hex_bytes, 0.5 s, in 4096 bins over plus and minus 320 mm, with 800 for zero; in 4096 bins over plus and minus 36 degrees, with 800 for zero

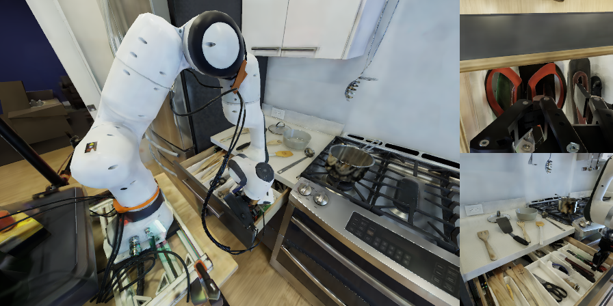R 44 670 457, -18 96 23, -63 -30 72, 27. Camera 567, -1 58 82, 100 2 0

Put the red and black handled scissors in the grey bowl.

7FF7FF8067F78067F3FFF
